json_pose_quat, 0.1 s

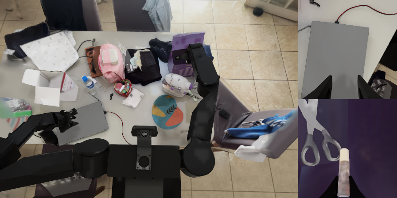R 662 -294 114, 29 -13 -95, 95 17 27, 15. L 195 396 211, 21 -38 -90, -87 -49 1, 33. Camera 2 -17 1172, 32 0 -95, 2 -100 0
{"right": {"position": [0.662, -0.294, 0.114], "rotation": [0.155, 0.643, 0.748, 0.047], "gripper": 0.015}, "left": {"position": [0.195, 0.396, 0.211], "rotation": [0.114, 0.842, -0.492, 0.190], "gripper": 0.033}}

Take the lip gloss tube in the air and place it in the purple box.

{"right": {"position": [0.659, -0.294, 0.096], "rotation": [0.154, 0.644, 0.748, 0.041], "gripper": 0.010}, "left": {"position": [0.195, 0.395, 0.211], "gripper": 0.034}}
